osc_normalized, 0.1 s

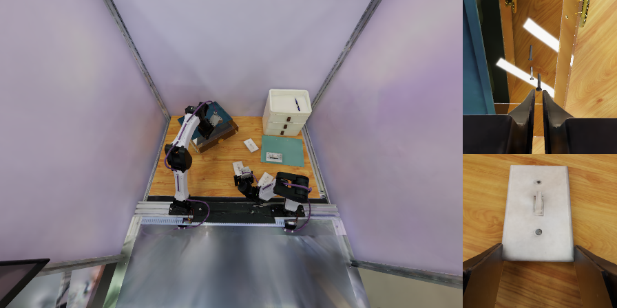R 218 -31 27, 91 27 -32, 29 -96 1, 69. L 419 193 178, 18 -27 -95, -79 -62 2, 5. Camera -158 25 954, 50 1 -86, 2 -100 0

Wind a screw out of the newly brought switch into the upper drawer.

[0.000, 0.000, 0.000, 0.000, 0.000, 0.000, -0.31, 0.001, 0.000, -0.043, -0.004, -0.002, 0.004, 1.00]
